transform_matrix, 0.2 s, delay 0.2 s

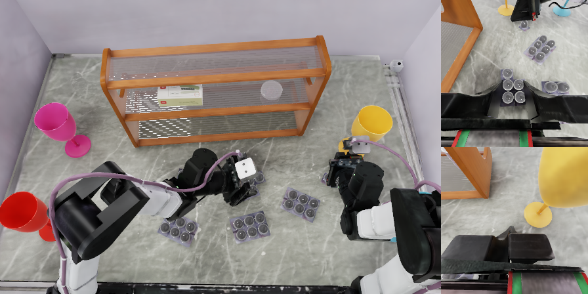R 368 -307 23, 92 4 -39, 4 -100 0, 0. L 299 -78 26, 26 -90 -36, -96 -28 1, 50. Camera -4 -7 852, 44 1 -90, 2 -100 -1
right matrix: 0.385 0.041 0.922 0.368 0.018 -0.999 0.037 -0.307 0.923 0.002 -0.386 0.023; gripper: 0.000
left matrix: 0.114 -0.959 0.259 0.299 -0.339 -0.283 -0.897 -0.078 0.934 0.014 -0.357 0.026; gripper: 0.050

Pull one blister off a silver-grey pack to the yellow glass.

right matrix: 0.386 -0.004 0.922 0.362 -0.007 -1.000 -0.001 -0.310 0.922 -0.006 -0.386 0.038; gripper: 0.040
left matrix: 0.113 -0.959 0.260 0.299 -0.337 -0.283 -0.898 -0.078 0.935 0.013 -0.355 0.026; gripper: 0.045
